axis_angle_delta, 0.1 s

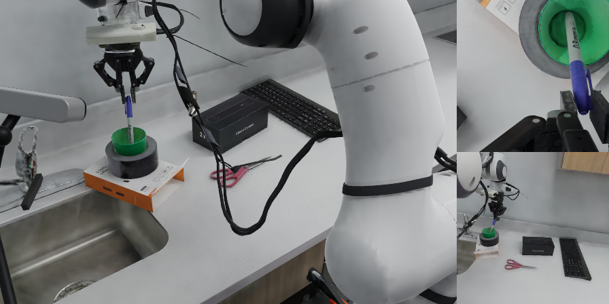R 694 47 190, -10 5 -99, 45 89 0, 14. Camera -166 416 645, 66 -50 -56, -61 -80 0

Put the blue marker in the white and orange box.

position: -0.3 -1.0 2.4; rotation: 0.00 0.00 -1.00 9.4; gripper: 0.0
